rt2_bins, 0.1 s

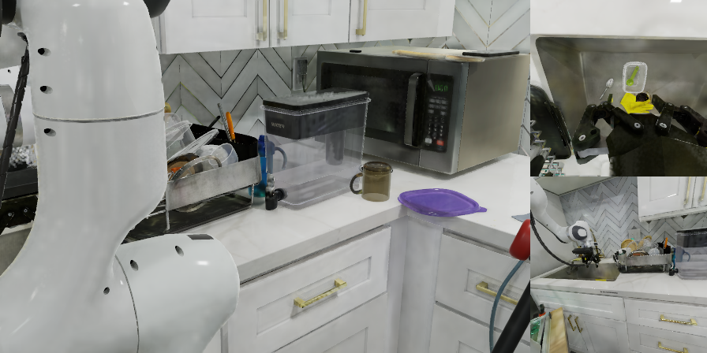R 428 274 43, 0 -1 -100, -61 79 -1, 87. Camera -475 -126 474, 95 -4 -30, -4 -100 0

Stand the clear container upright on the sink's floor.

0 128 128 128 128 128 128 1
